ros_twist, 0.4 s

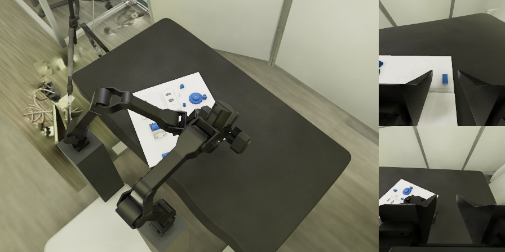R 354 -247 284, 76 1 -65, 1 -100 -1, 40. L 409 -150 58, 70 -33 -64, -41 -91 2, 50. Camera -127 -505 1178, 37 35 -86, 68 -73 0

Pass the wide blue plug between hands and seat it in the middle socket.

right_twist: {linear: {x: 0.000, y: 0.000, z: 0.000}, angular: {x: 0.00, y: 0.00, z: 0.00}}
right_gripper: {position: 0.040}
left_twist: {linear: {x: -0.002, y: 0.000, z: -0.033}, angular: {x: 0.01, y: 0.01, z: 0.05}}
left_gripper: {position: 0.027}
